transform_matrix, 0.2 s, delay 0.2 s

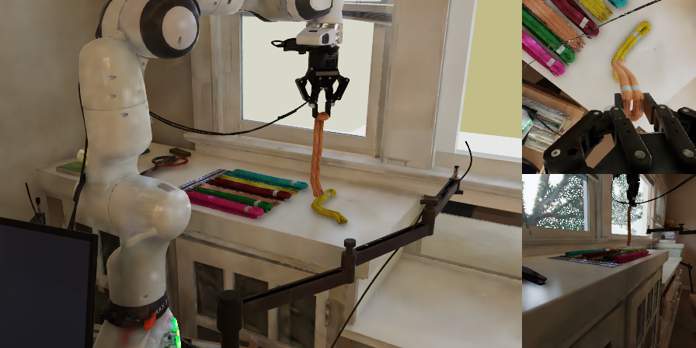R 452 -294 264, 1 0 -100, 47 -88 1, 30. Camera -790 -459 513, 92 24 -32, 25 -97 1
matrix: 0.881 0.472 0.013 0.452 0.472 -0.882 -0.005 -0.294 0.009 0.010 -1.000 0.264; gripper: 0.030

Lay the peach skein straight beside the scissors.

matrix: 0.808 0.589 -0.002 0.478 0.589 -0.808 -0.003 -0.300 -0.003 0.002 -1.000 0.284; gripper: 0.000
